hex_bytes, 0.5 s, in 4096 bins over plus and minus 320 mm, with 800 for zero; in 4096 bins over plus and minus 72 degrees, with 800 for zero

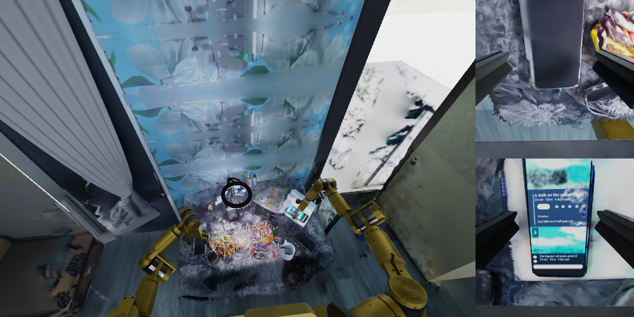R 369 1301 725, -14 99 10, 64 1 76, 83. L -286 1258 509, -1 100 0, 100 1 6, 88. Camera 1318, -2 71 70, 100 3 0

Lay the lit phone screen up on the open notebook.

80E7FD77B8008008001438008008008008008000AA
